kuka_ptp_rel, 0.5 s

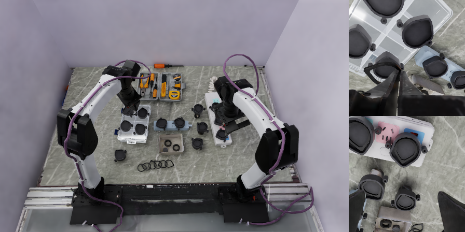R joints 17 91 79 -78 15 88, 268 -234 140, 7 -24 -97, -95 -32 1, 88. L joints -21 107 98 -69 -8 -57, 356 157 149, 26 4 -96, 58 -81 12, 3. Camera -185 -1 953, 52 -2 -85, -2 -100 1

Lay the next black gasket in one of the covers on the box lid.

R: GRIP(88.0)
L: PTP_REL {A1 5.08, A2 2.77, A3 -2.82, A4 7.00, A5 1.15, A6 0.27}
L: GRIP(0.0)
